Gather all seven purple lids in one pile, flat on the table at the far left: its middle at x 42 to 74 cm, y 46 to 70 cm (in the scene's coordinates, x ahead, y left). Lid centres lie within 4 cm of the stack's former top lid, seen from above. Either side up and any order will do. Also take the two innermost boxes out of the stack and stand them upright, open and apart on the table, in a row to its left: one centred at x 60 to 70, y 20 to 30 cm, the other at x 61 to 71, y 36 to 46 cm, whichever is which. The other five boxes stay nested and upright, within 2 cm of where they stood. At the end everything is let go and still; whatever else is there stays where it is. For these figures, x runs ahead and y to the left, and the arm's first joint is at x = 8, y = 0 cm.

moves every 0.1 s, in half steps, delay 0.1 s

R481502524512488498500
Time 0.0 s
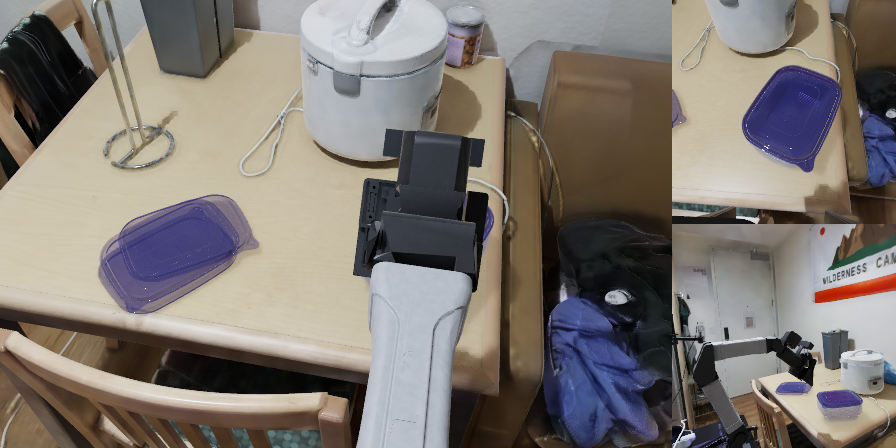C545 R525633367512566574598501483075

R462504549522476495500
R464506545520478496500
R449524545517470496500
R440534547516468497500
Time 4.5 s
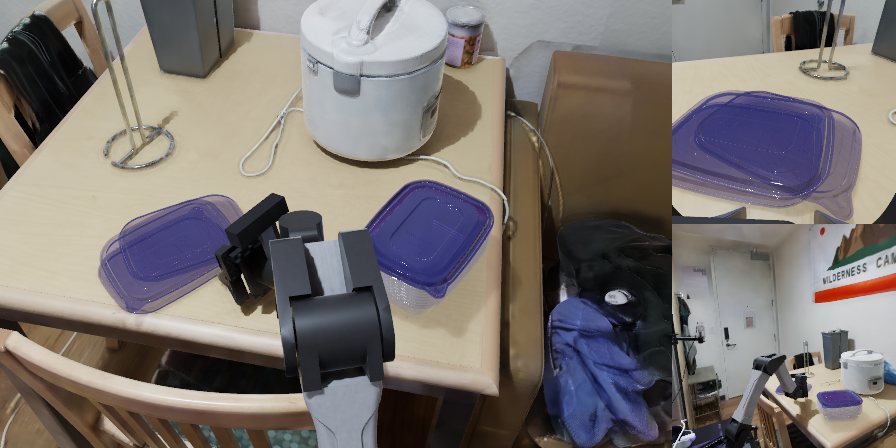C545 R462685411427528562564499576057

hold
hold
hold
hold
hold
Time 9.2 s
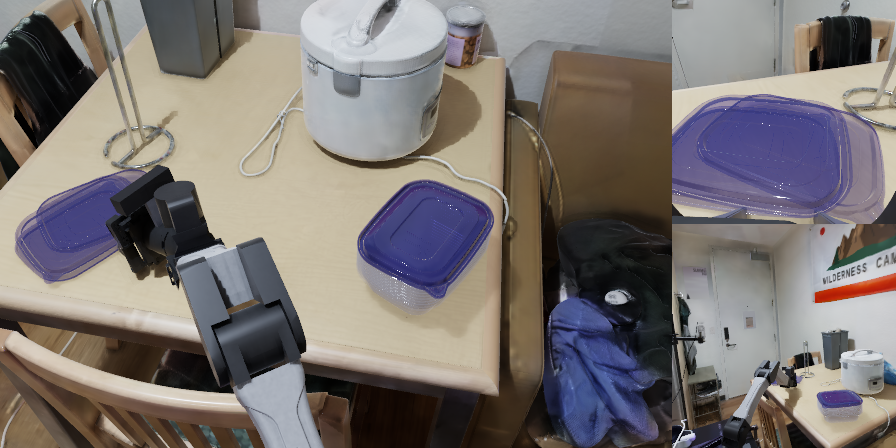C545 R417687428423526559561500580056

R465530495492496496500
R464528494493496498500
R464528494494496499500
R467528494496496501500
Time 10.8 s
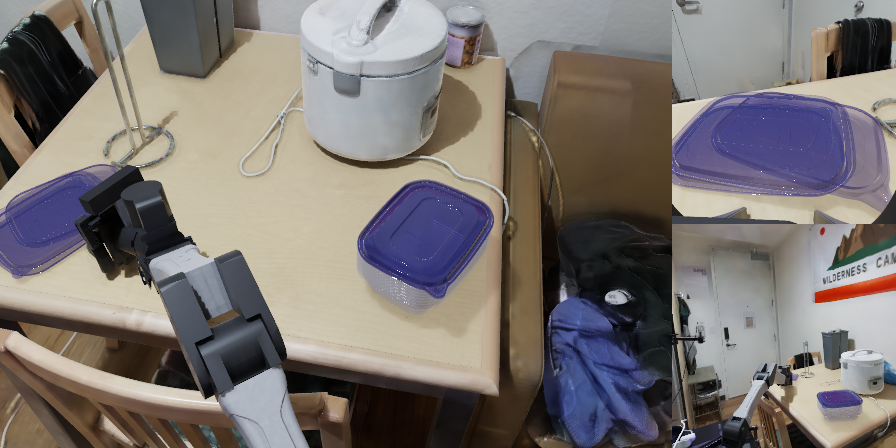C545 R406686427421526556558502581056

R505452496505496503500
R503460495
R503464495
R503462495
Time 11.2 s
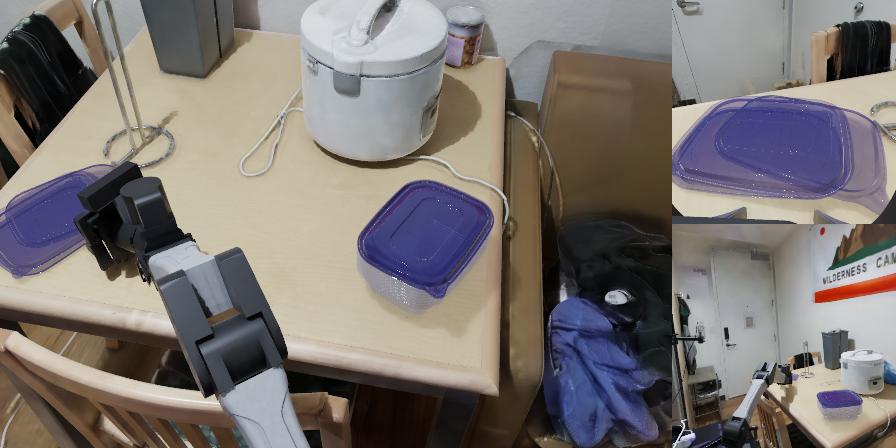C545 R406685426421525556558502581056

R502462496
R503468500
R503480503
R504498502
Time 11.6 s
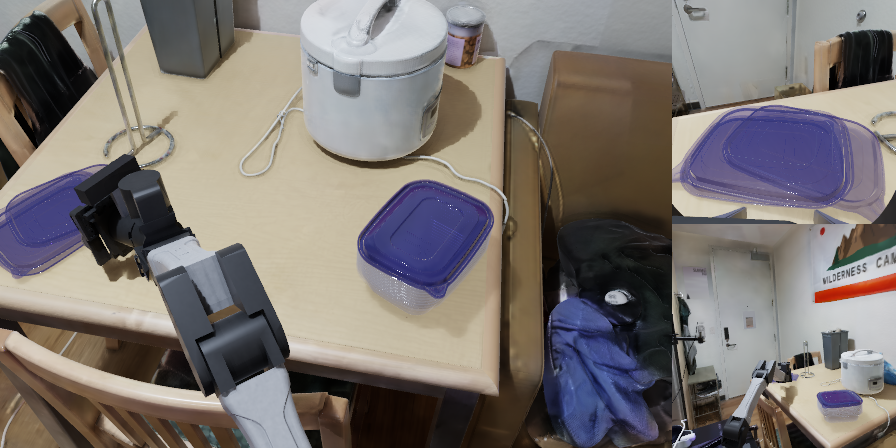C545 R406679426420523555557502582056

R504510502
R501512502
R500510500
R500510500
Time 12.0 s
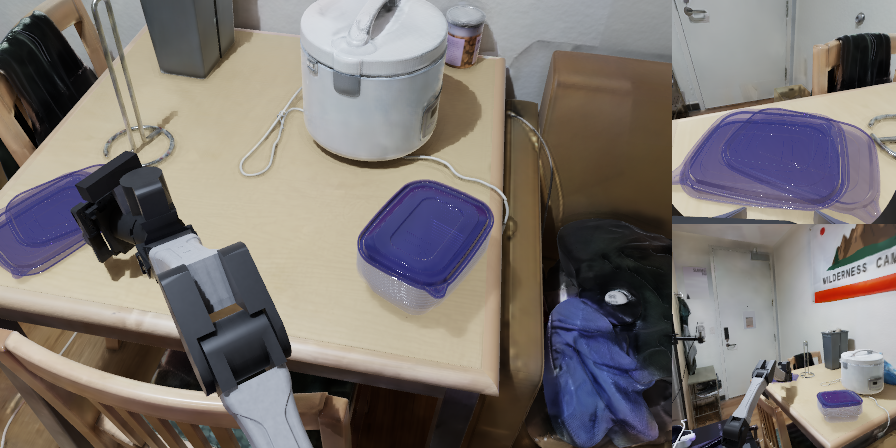C545 R406679426420523555557501582056

R500510500
R500508500
R499508498
R499508498
R500508500
R522488489495506509500
R545468479488510520500
R567454468482514525495
R575418478485516533495
R573390485492516535500
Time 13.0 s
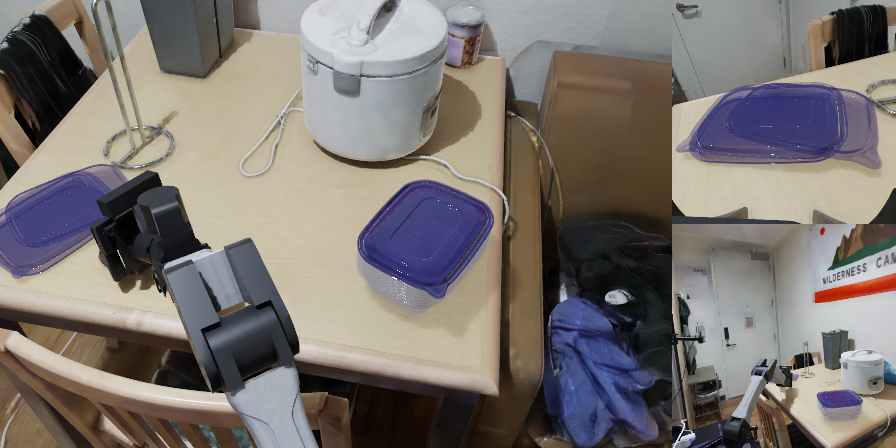C545 R415685420422528556560512579051

R543394496500510531500
R540408488497508528500
R546428478490508526500
R564446461482510525500
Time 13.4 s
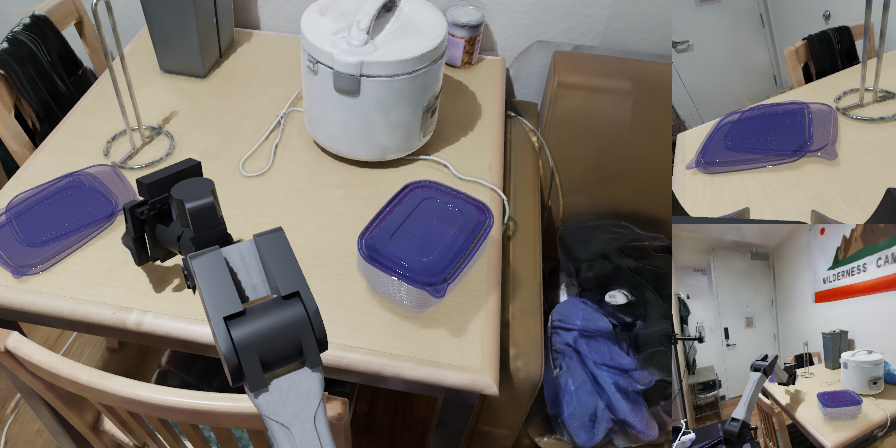C545 R425675418424520561564523573051

R544450472486506521500
R550442479489508522500
R553436477491510523500
R566438464486510524500
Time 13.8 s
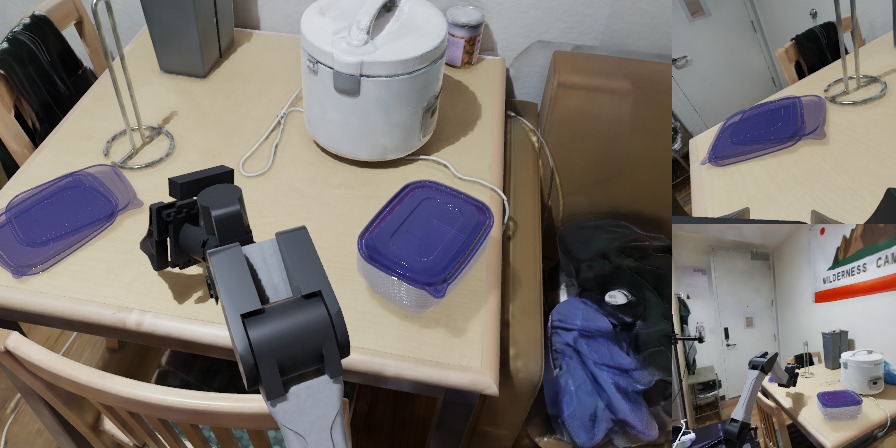C545 R435672413425521563566534567051

R549442475489508522500
R550442479491508523495
R554444474489508524495
R564450461485508525500
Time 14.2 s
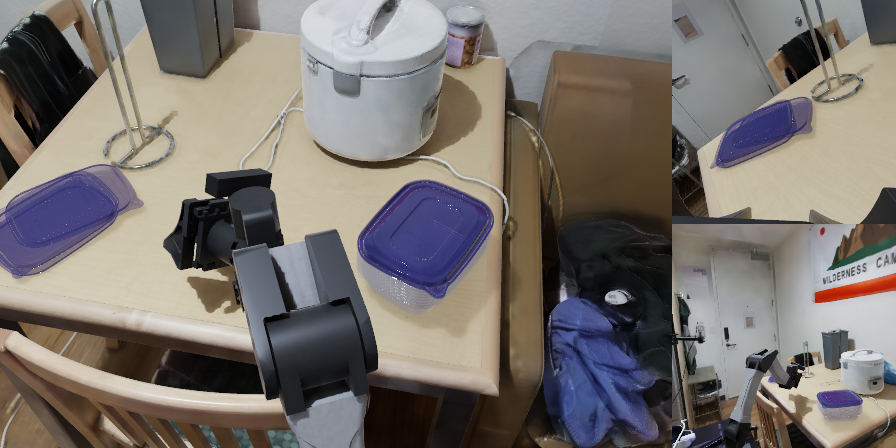C545 R445668408428519566566545560046

R548452474489506522500
R551446477491506523500
R551448471489506524500
R562450459485506525500
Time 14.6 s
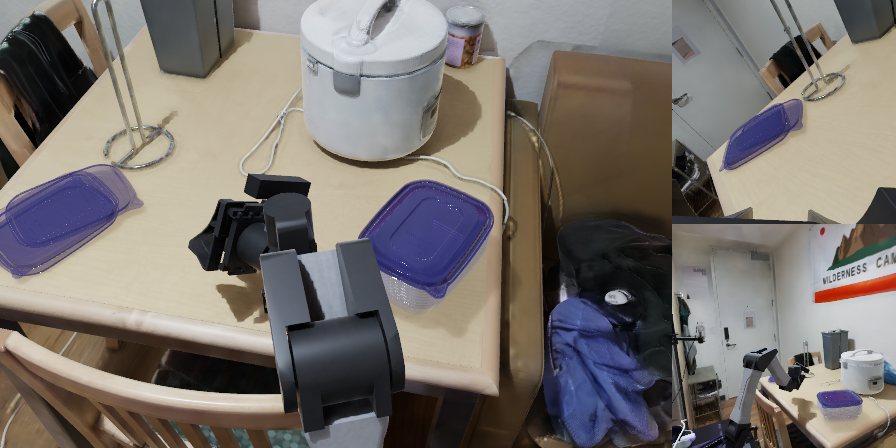C545 R455664405430518569566554553046

R547454472488506520500
R549452475489506522500
R552454468488506523500
R563458457485506525500
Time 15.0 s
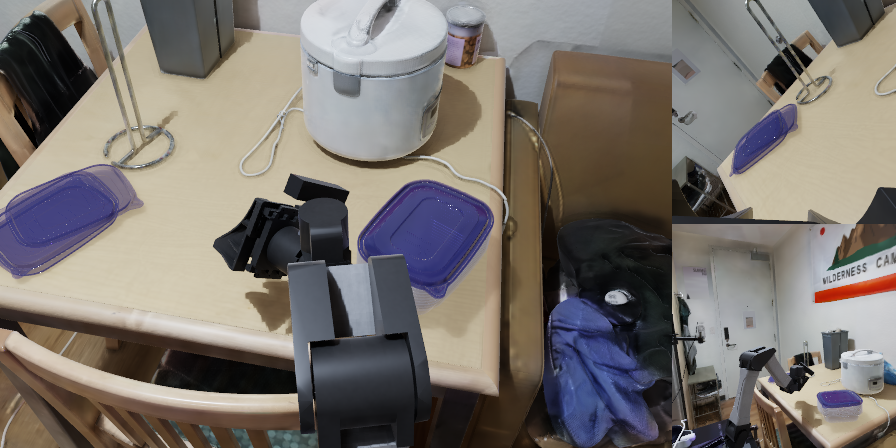C545 R465660400432516572563563546046

R547462469488504520500
R550458472489504522494
R552458468488504523494
R560460456485504525500
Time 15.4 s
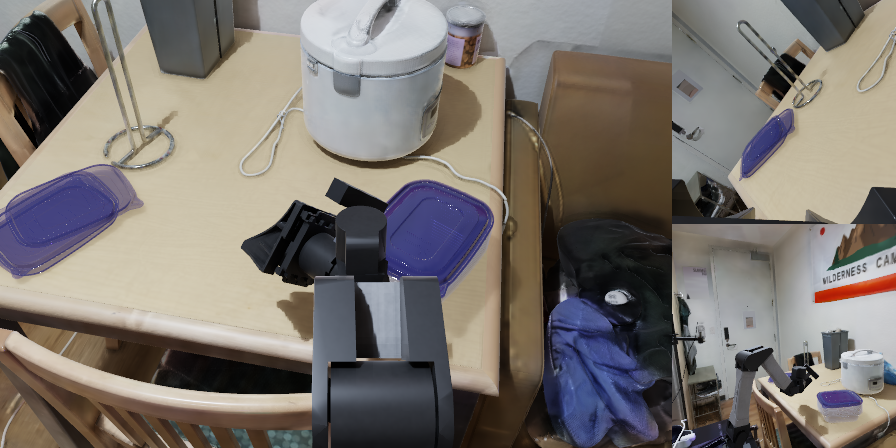C545 R476656394434514574558573537040

R547464469488504520500
R547466469489504522500
R551470464486502524500
R561474455483504527500
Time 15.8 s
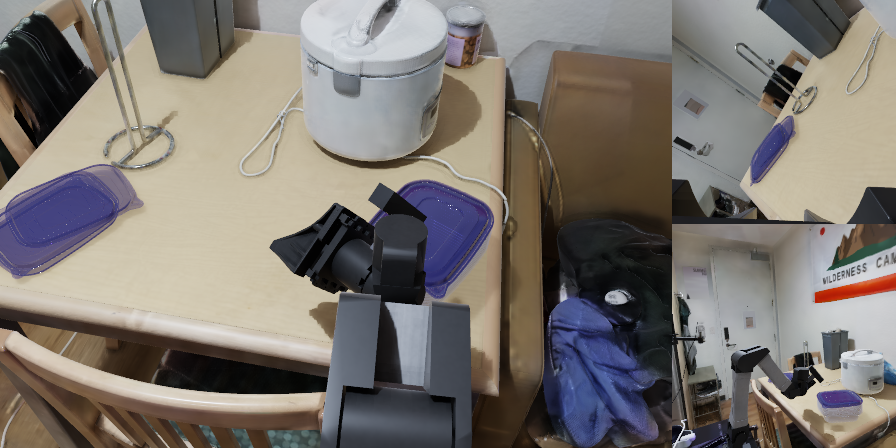C545 R486652390437512576552580530040

R550472467489504522500
R549472468491502520500
R551476464491502523500
R563478457487502526500
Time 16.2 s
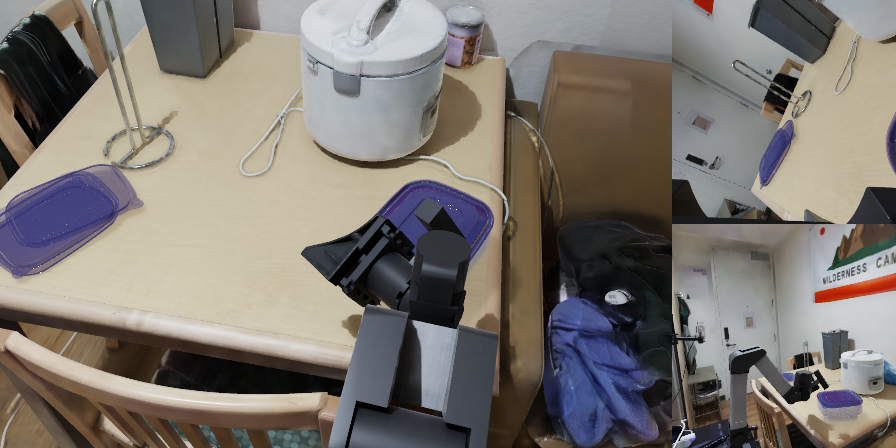C545 R496650385439511579545586523040

R550480467491502520500
R549482468494502521495
R550486467494502521495
R562492459491502523500
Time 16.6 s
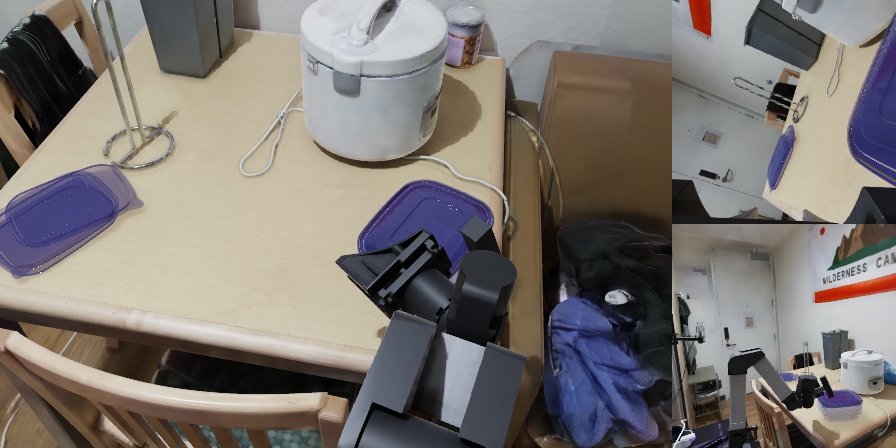C545 R506649381442509581538591517037

R553492470492502519500
R548502471491502520500
R549516468488500523500
R562526465486502527500
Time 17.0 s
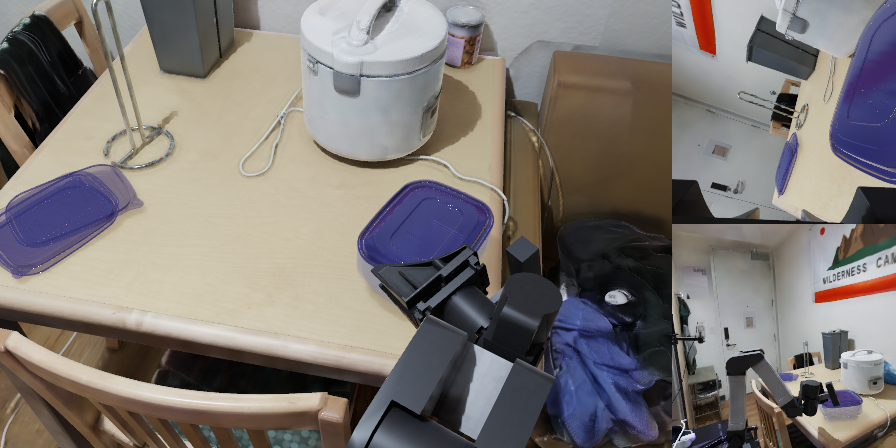C545 R517648376446506584531594513035

R553520473488502523500
R551518474489504522500
R553516473491504520500
R565522472489506524500
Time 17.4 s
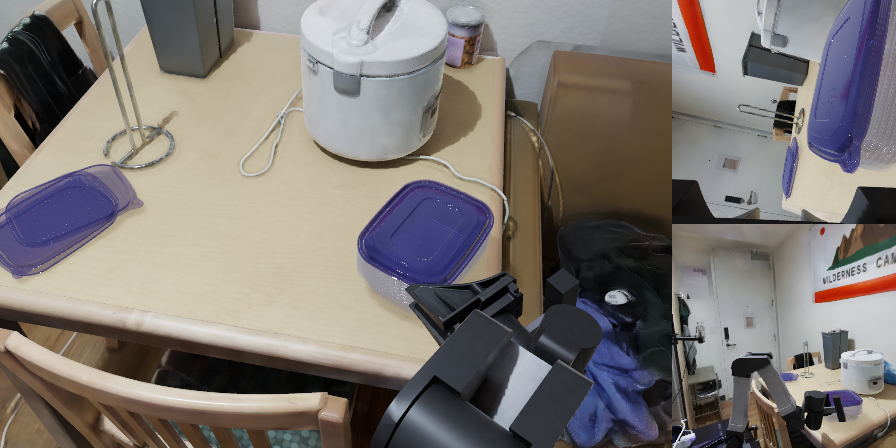C545 R527652371449505586520598507035

R556520477491506520500
R547522495492506519495
R539518510495506517495
R540520517497506515500
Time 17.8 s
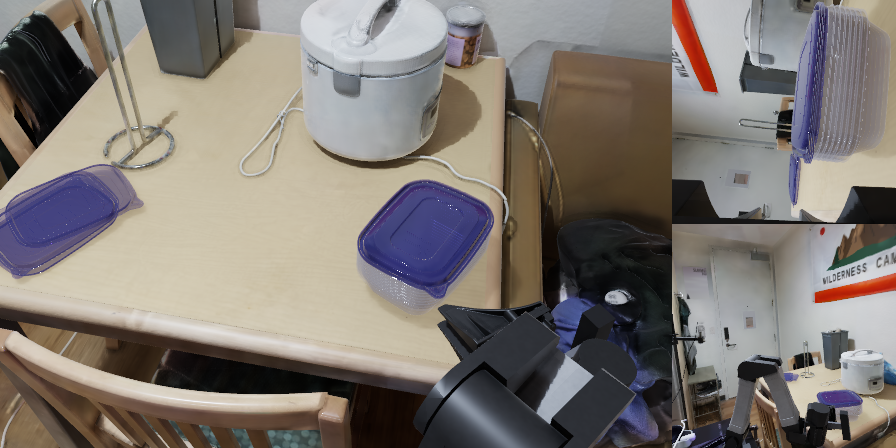C545 R537657367454504589510599500031

R538516518497508513500
R533504515499506508500
R521498519
R511500522
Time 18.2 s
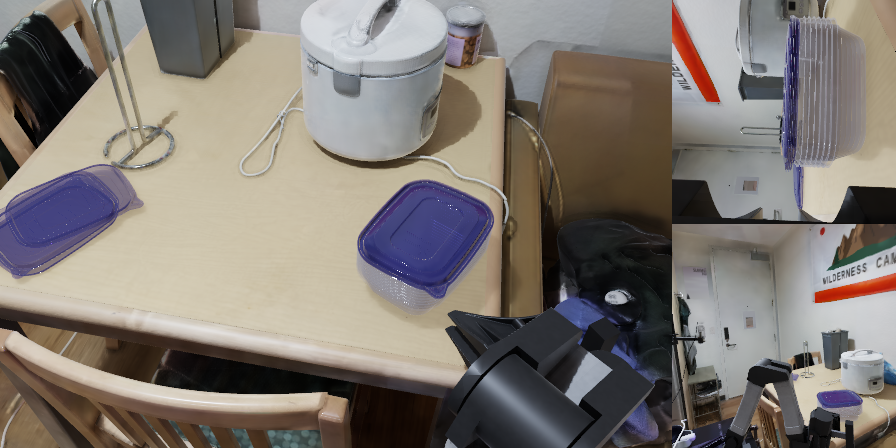C545 R540661369455503589502600497030

R505504525
R503508526
R500508528498502501500
R500508528
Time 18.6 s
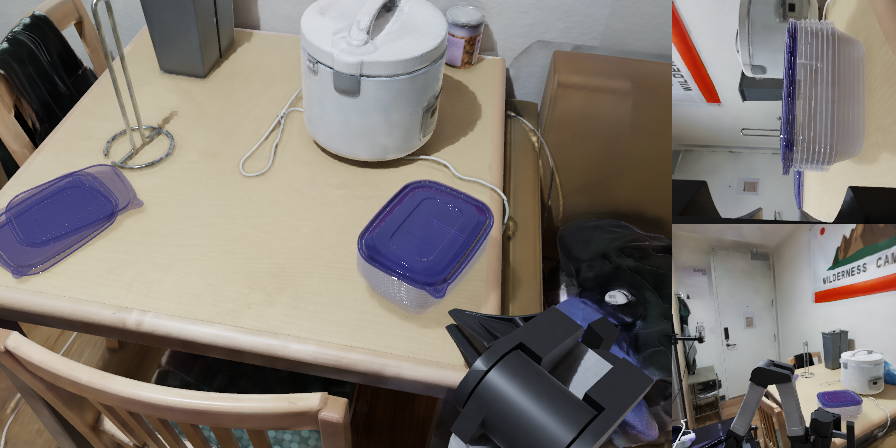C545 R540662370455503589502600498030

R503506526
R508506522
R510504518
R508502516
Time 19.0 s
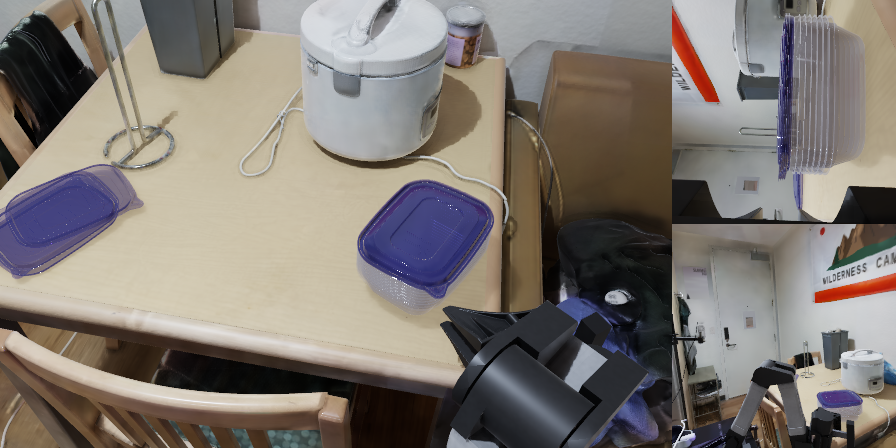C545 R539663371455503589502600497030

R508500516
R507500515
R507500512
R505502506
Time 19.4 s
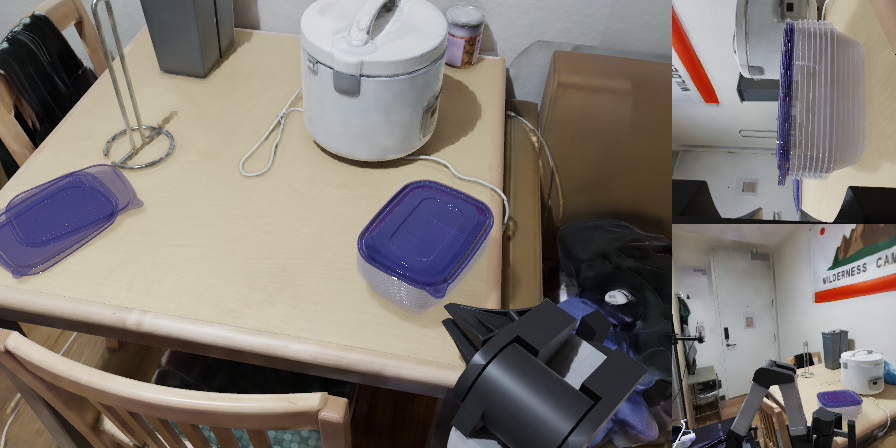C545 R540663373456503590502600498030

R503502503
hold
hold
hold
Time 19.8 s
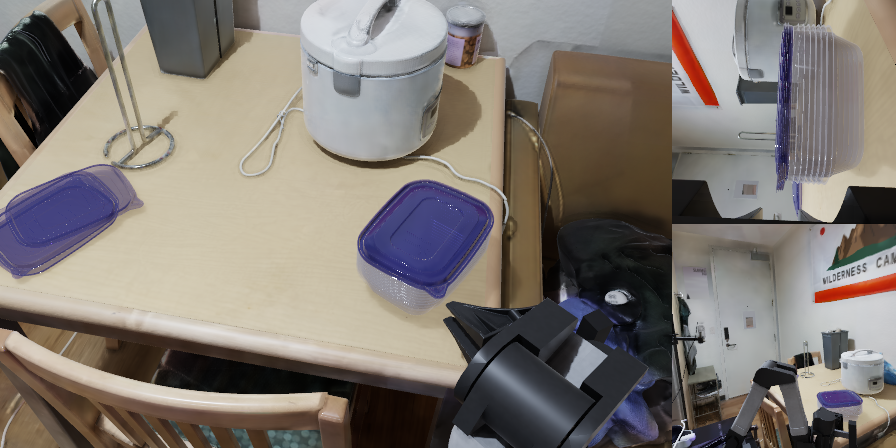C545 R540663373456503590502600497030

R496498514498500501500
R493498529497502503500
R488498536
R485502535
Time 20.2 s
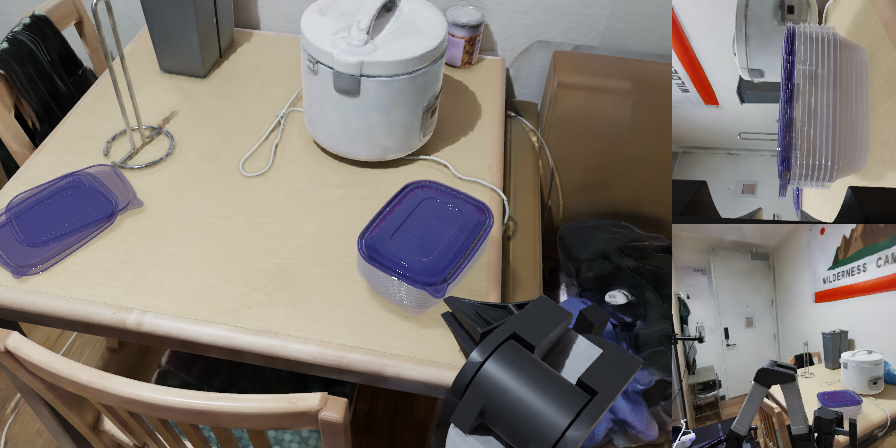C545 R540663375456503590502600498030

R487506526497502505500
R489506522497500505500
R496504514
R501500507
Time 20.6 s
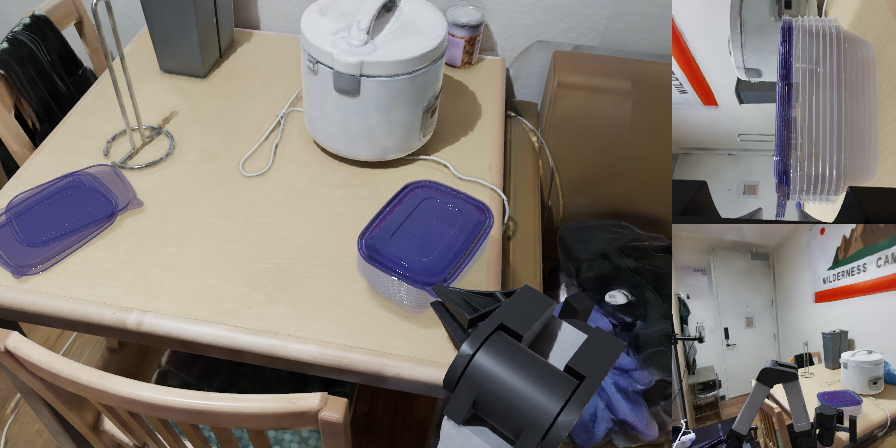C545 R537663380455504589501600496030

R503498503500502500471
R503500500500502500471
R502500499500500500485
hold
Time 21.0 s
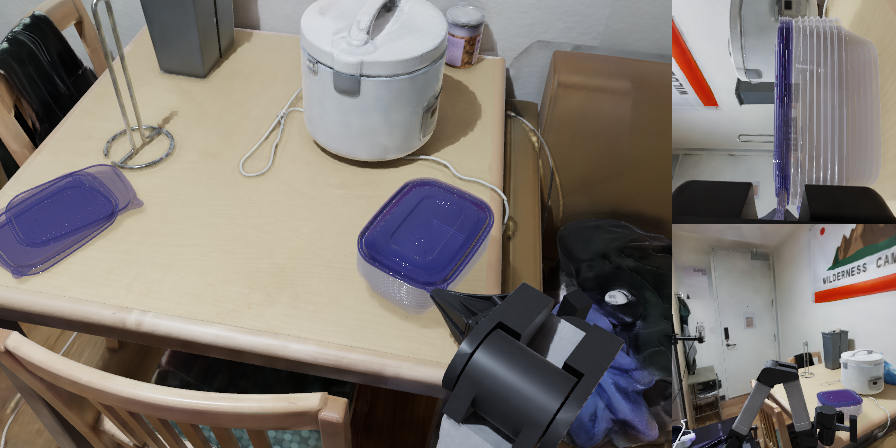C545 R536663381455504589501600496004

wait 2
R502482499497500503496
R502464499494500505496
R502442499497502503496
R502422499503502497496
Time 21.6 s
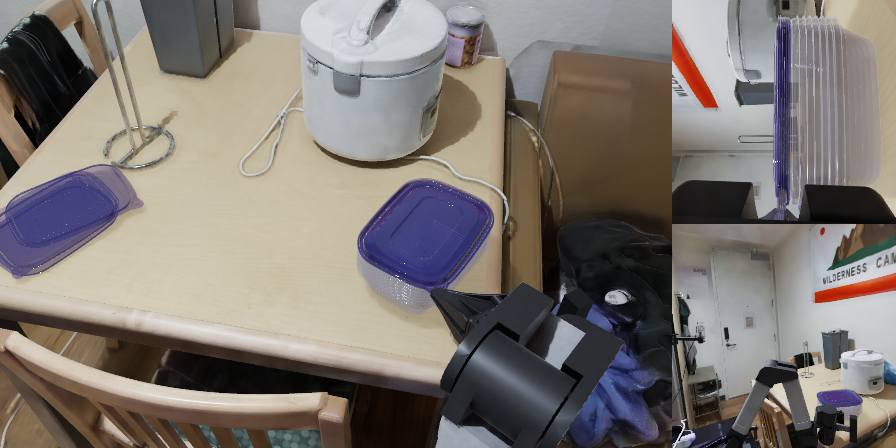C545 R536662381455504589499600494004

R502438499506500495496
R502458499
R502476499
R499482498
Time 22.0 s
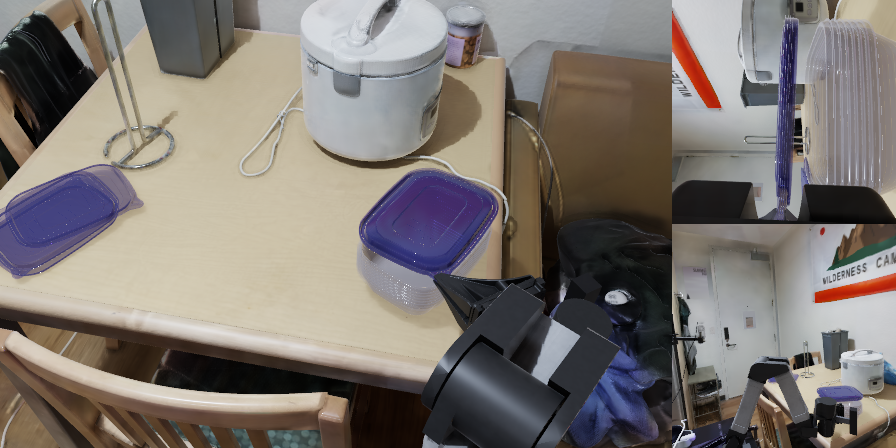C545 R537655381456504590500600495004

R499480498
R502478499
R502478499
R500480500
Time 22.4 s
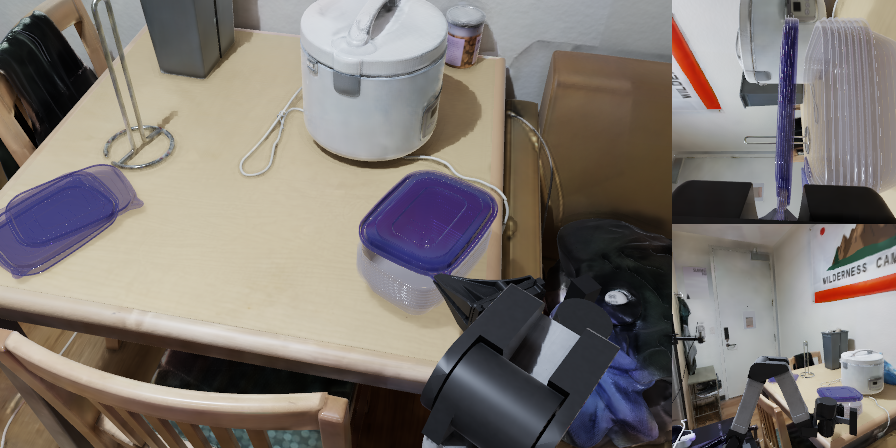C545 R537655381456504590499600495004

R499486498
R499496498
hold
hold
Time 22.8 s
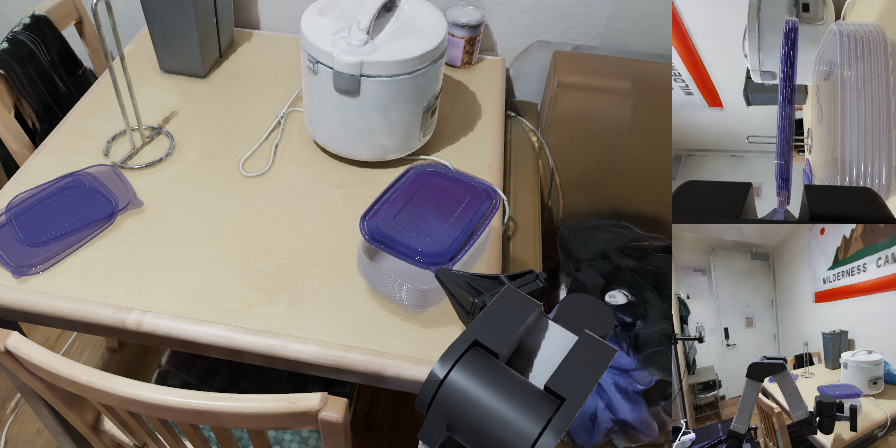C545 R537653381456503590501600497004

hold
R474498509498502501496
R451492519
R427488524496502501496
R414488524
R418492523494502502496
R424500524493504504496
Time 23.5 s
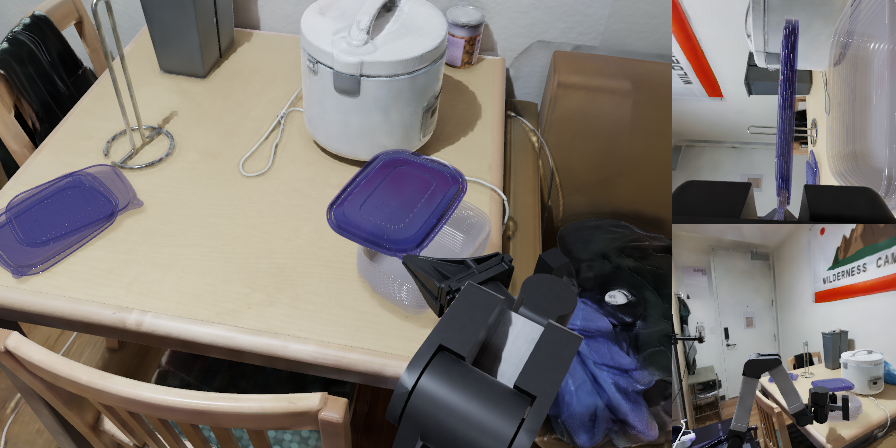C545 R524649385452503587502600498004

R425506522493504504496
R424506521491504505496
R450508515493506504496
R450508515494506502496
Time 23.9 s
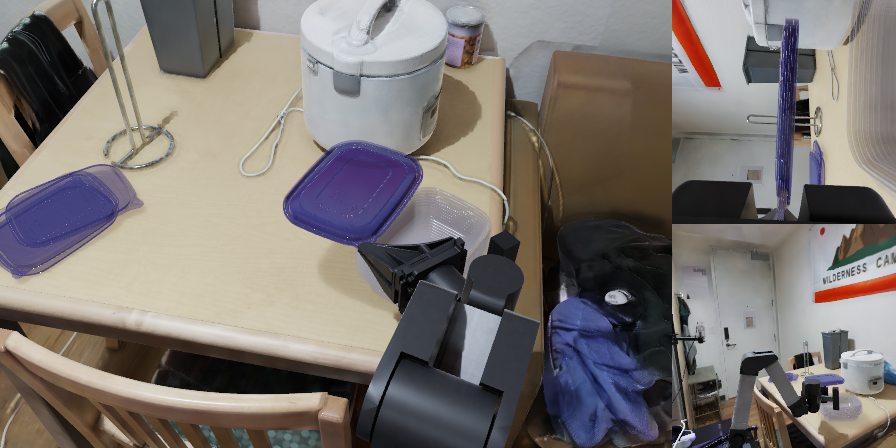C545 R510647388448504585502600497004

R444510517494506502496
R428510520494504502496
R442510514494504502496
R443508513496504501496
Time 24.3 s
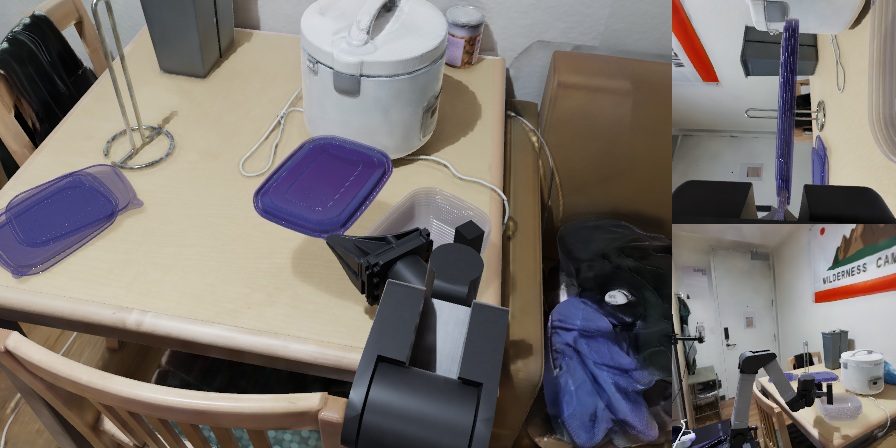C545 R499647390446504584502600497004

R444508517496504501496
R432508522496504501496
R446508516
R445508521497502500496
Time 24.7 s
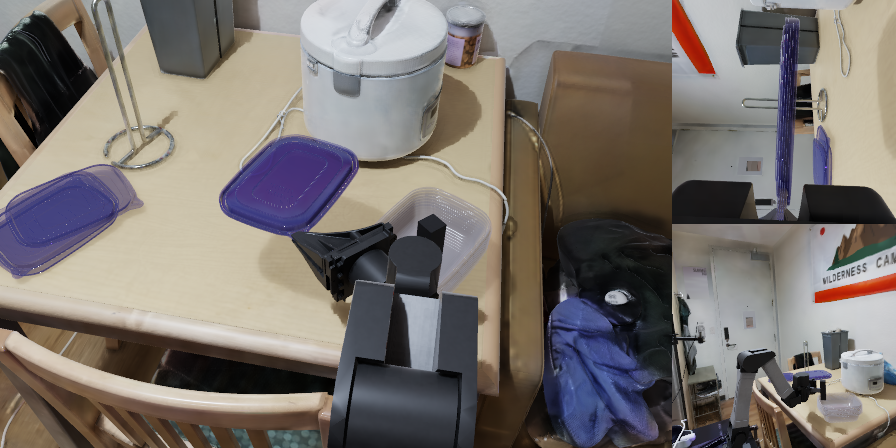C545 R490647392445505583502600496004

R445510527497504500496
R434512533497504500496
R447518527
R445530527493502501496
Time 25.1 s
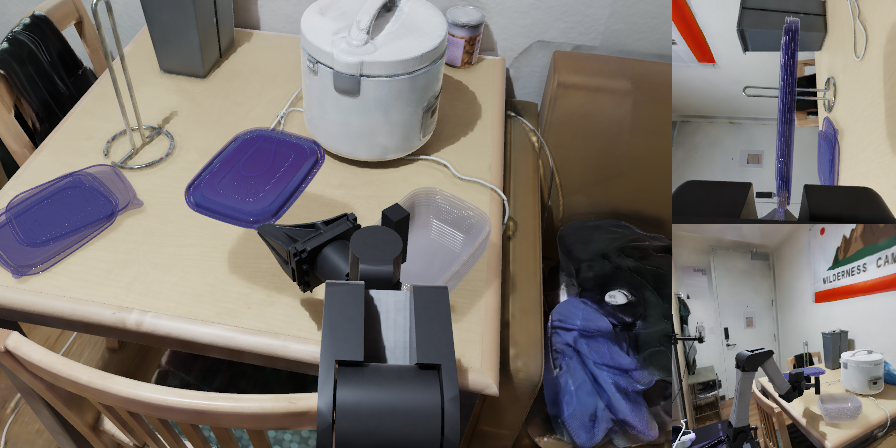C545 R478645393442504581503600497004

R444534530492504499496
R433536534492502499496
R445532524493502498496
R442532524493500498496
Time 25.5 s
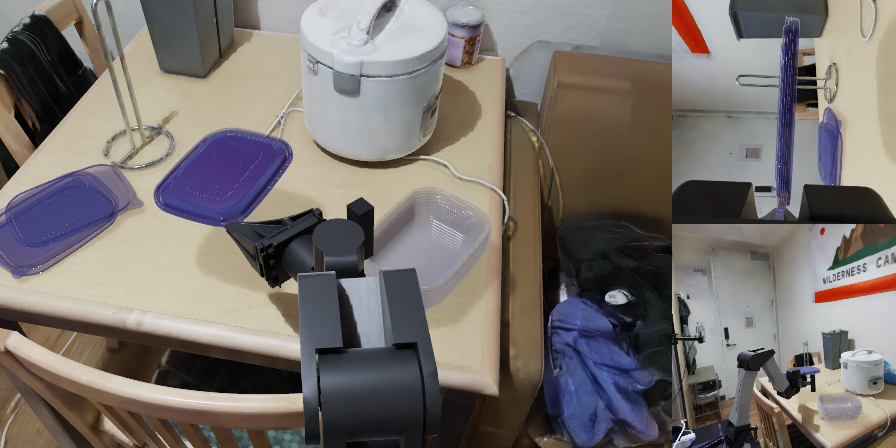C545 R465647396438505578503600496004

R442536527493502498496
R428538533493502498496
R443536526493502498496
R441538522492500499496
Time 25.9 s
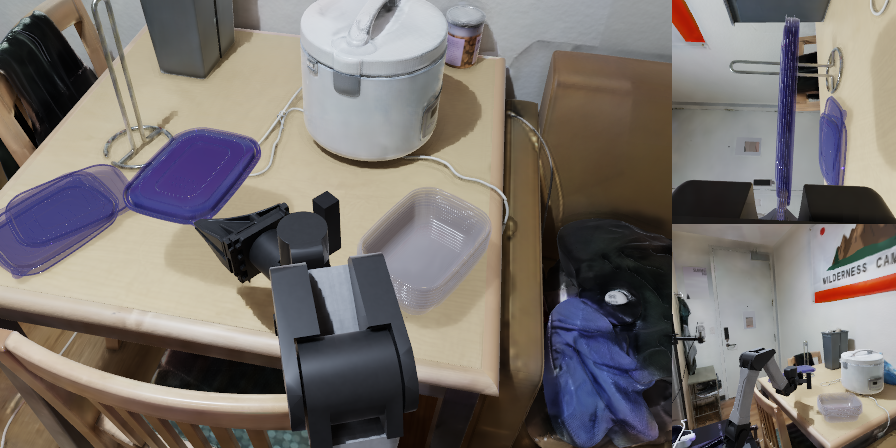C545 R454648399435505576503600496004

R439538527492502499496
R427540531493502498496
R445540524492502496496
R440540521492500496496
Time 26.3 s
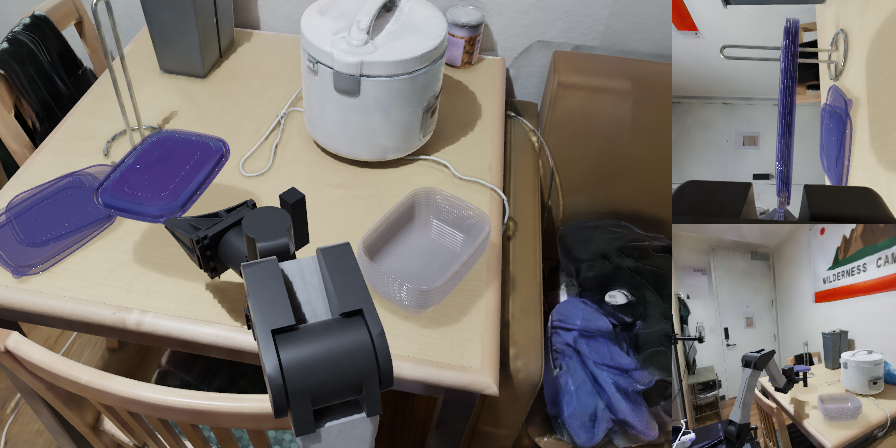C545 R445650401433506574503600495004

R438542522492500496496
R426544529492500496496
R444544523492502496496
R438548519491500495496
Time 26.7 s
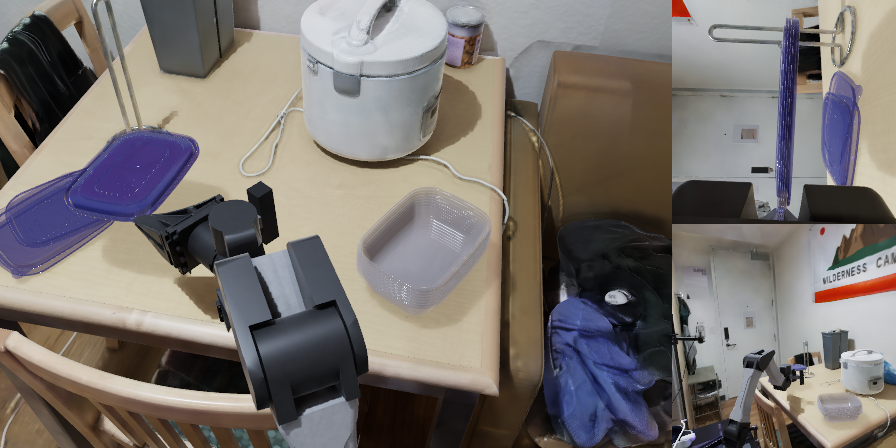C545 R432652403430506571504600495004

R435548522491500495496
R423548529491500495496
R441546520491500495496
R439550517491500495496
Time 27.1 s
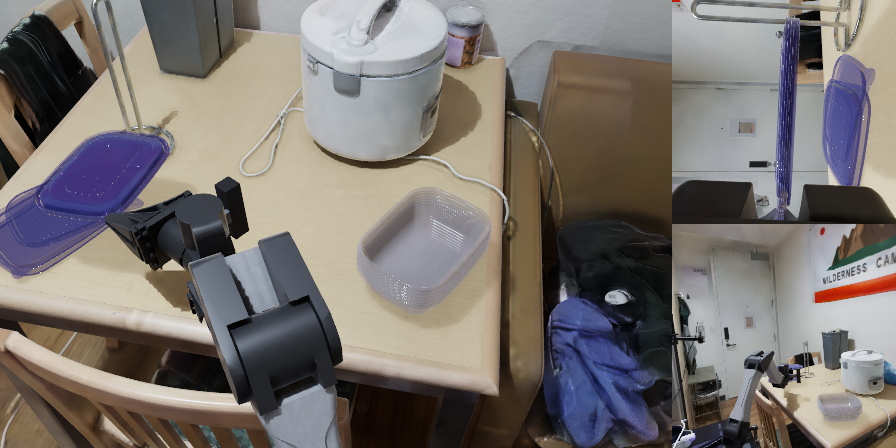C545 R421653406427507568505600494004

R437552521491500495496
R426552529493500495496
R419560527495498497496
R417566524495498497496
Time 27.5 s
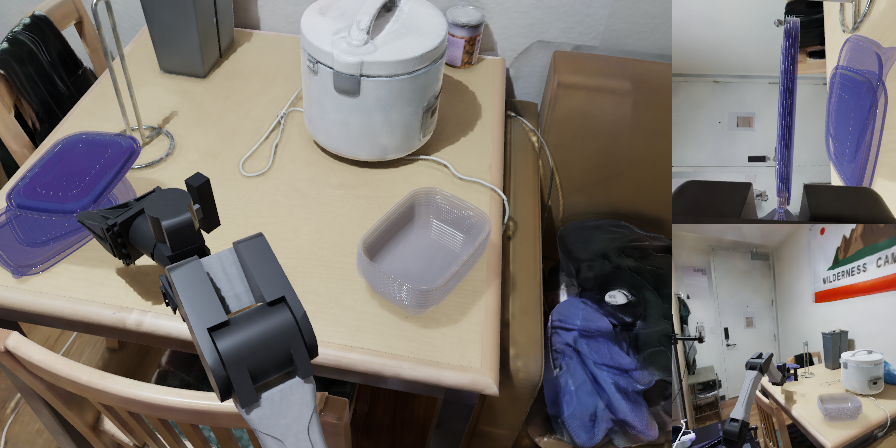C545 R410655409425507566505600495004

R437566521495500497496
R455578521493502495496
R472580523495504497496
R481576524497506497496
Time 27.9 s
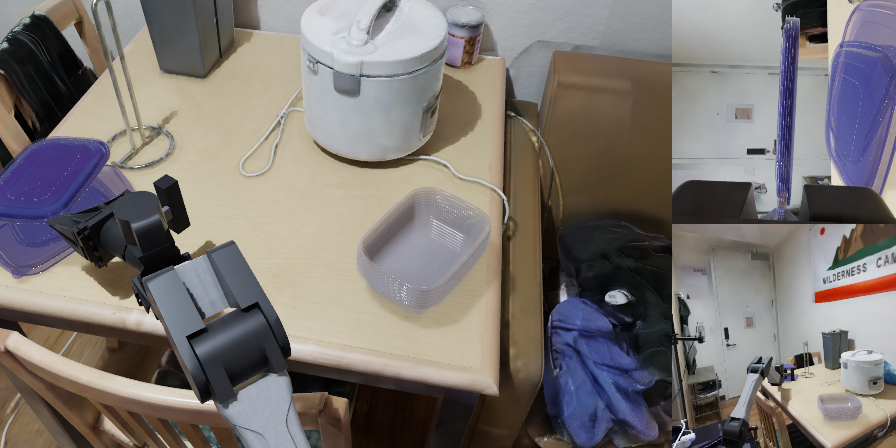C545 R399659410422507563505600495004

R488574520496506498496
R491566515497506497496
R489554512
R490544510
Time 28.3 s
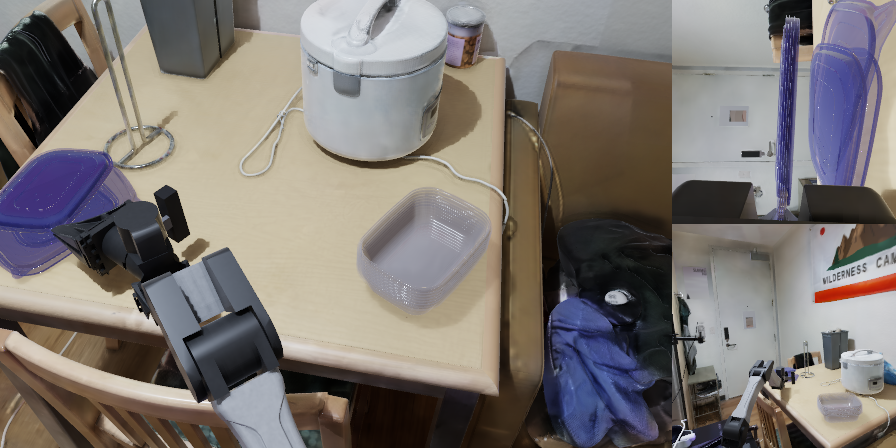C545 R397668413423509563506600493004

R492542506
R495544504
R497546503
R497548503499502498496
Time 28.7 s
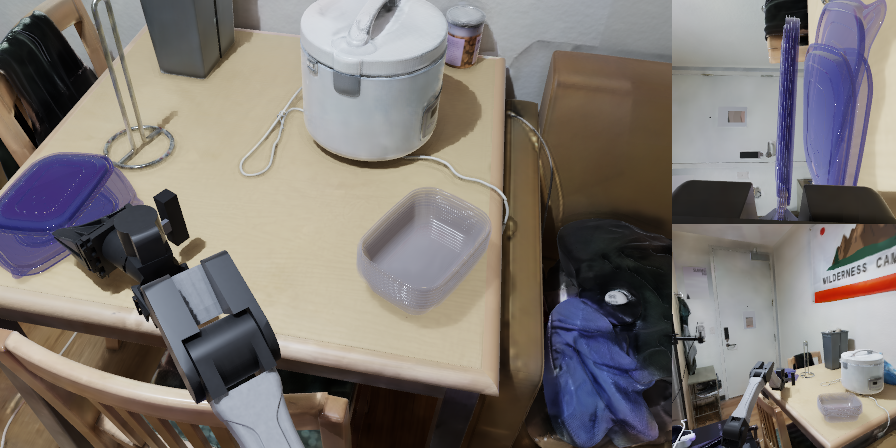C545 R396670414423509563506600493004

R497540503
R497532503
R497526503
R497526503
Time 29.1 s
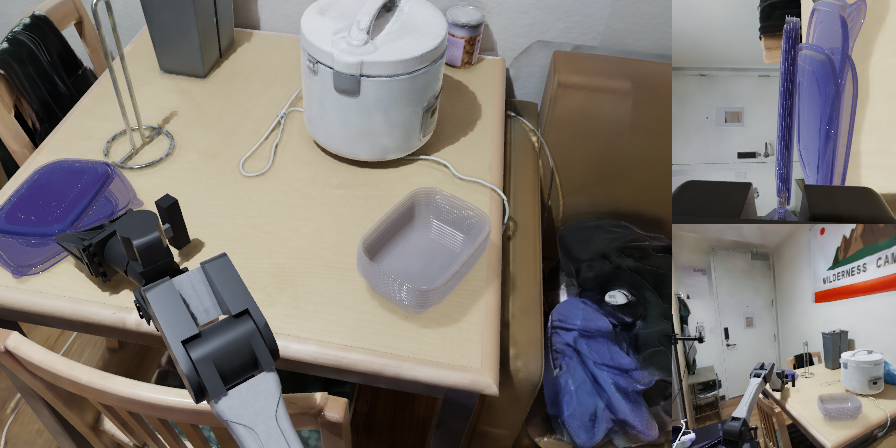C545 R396672414423510563506600493004

R498524501
R498520501
R498508501
hold
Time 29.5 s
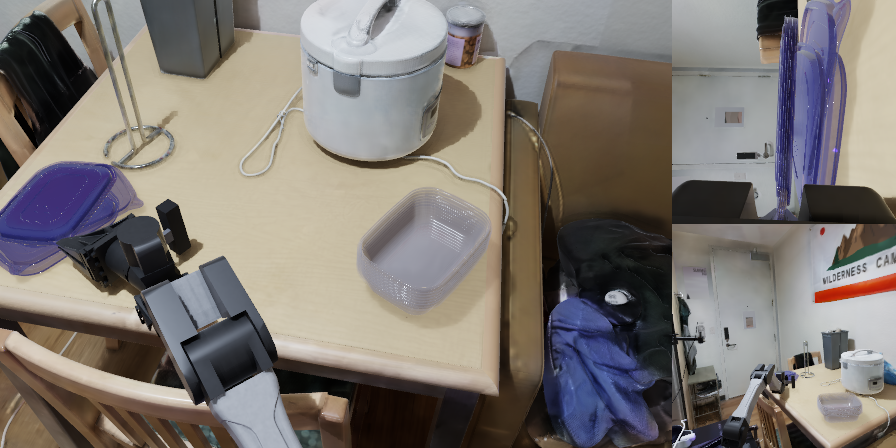C545 R396675414423509564506600493004

hold
hold
hold
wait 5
R502502499500502500525
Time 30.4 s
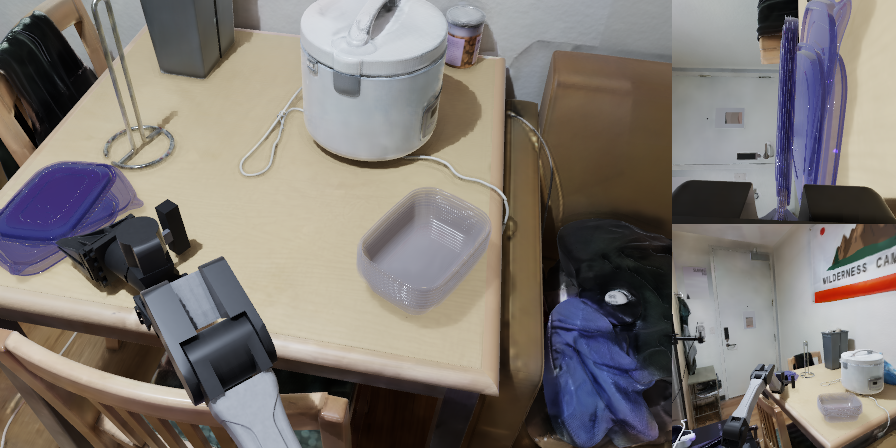C545 R396675414424509564506600493004

R502502499500502500525
R502504499500500500522
R500504497
R499508496
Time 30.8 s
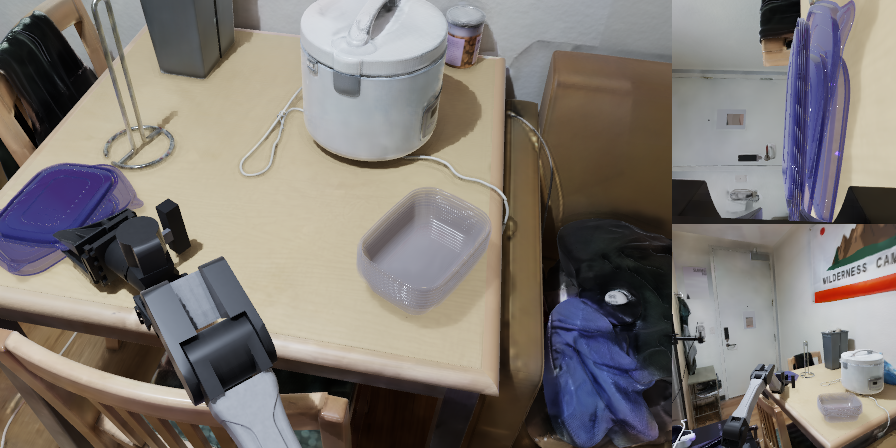C545 R396675415424508565506600494030

R500508497
R500508497
R500508497
R514500486
R527494473500498500500
R541478464499500498500
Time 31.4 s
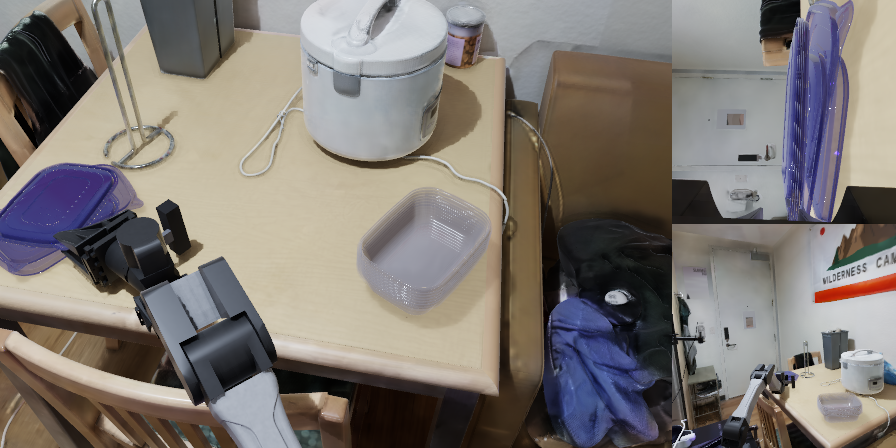C545 R397677414424509565506600493029

R543436465502500499500
R545384473509504495500
R551346489516508495500
R541360503517508496500
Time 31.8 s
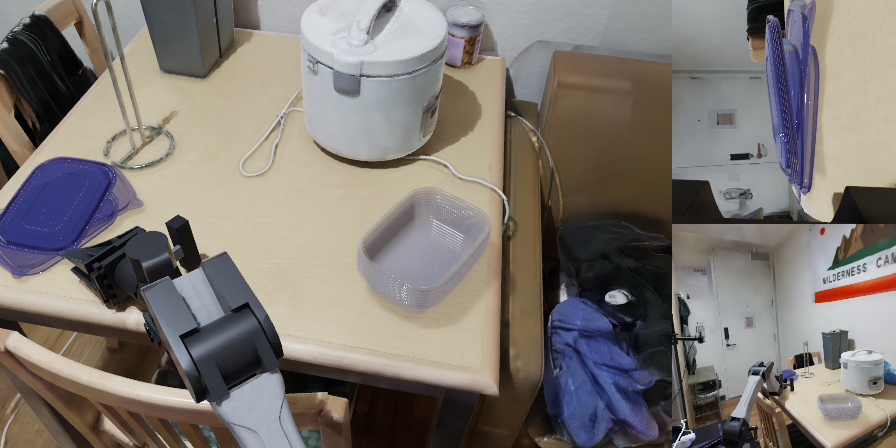C545 R402675406425514564510599490028

R558388507522514492500
R578438504520522486500
R590480499515526480500
R598482503517530476500
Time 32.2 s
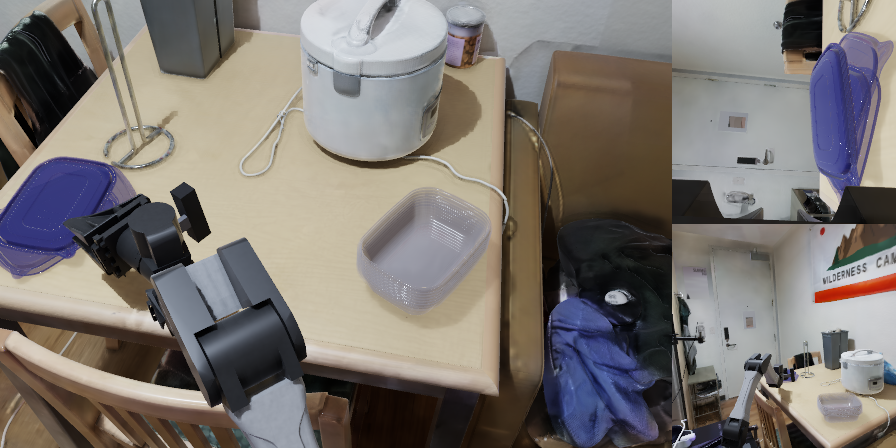C545 R409660406429510569513599499028

R601464503524530475500
R592444502528528480500
R594438501529528479500
R597442501528530477500
